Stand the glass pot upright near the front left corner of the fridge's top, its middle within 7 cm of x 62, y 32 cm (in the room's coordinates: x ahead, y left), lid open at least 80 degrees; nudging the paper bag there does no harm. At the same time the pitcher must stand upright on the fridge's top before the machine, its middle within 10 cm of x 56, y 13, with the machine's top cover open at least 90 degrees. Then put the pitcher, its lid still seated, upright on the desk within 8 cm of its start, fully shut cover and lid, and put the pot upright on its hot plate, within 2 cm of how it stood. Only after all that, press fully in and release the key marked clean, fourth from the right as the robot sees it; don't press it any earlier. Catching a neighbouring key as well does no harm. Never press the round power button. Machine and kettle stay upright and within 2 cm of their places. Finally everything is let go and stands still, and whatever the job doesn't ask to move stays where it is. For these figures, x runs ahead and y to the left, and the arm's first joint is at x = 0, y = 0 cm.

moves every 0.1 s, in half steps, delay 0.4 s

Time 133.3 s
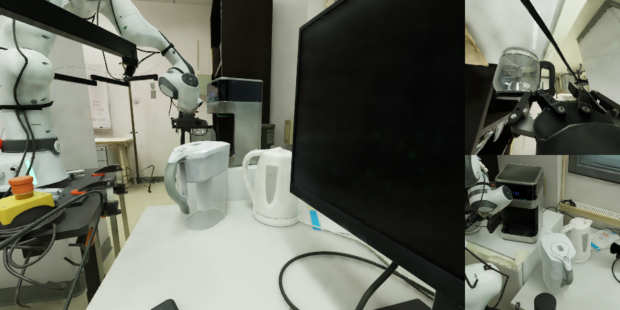C511 R438522531472567569407500463065e378399444

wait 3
R497508508500500500472
R493514515500502500472
R490526525500502500476
R490536535500502500485
R492544542501504498494
R494548546
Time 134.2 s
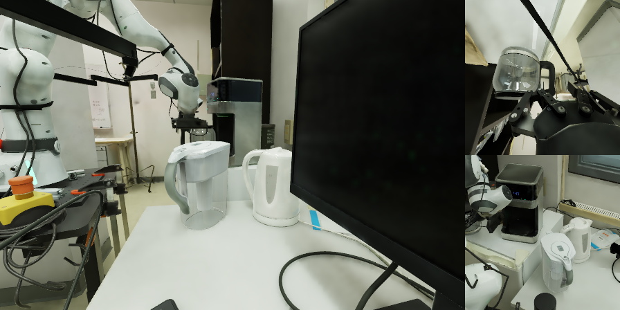C511 R438522531472567569407500463058e378399445

R500538536
R503534532
R504530531
R503524528
R500524526
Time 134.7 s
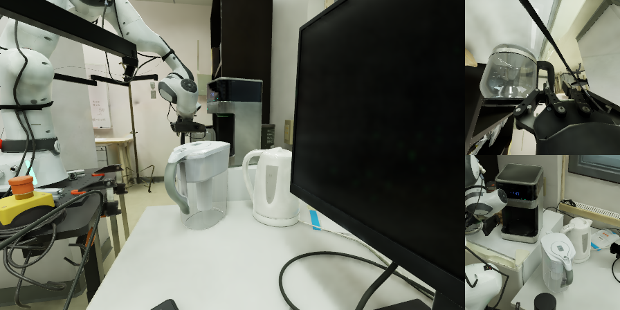C511 R434528537471566569408499462038e379402448

R500522523
R500522523
R500520520
R500520520
R500520520498504496500
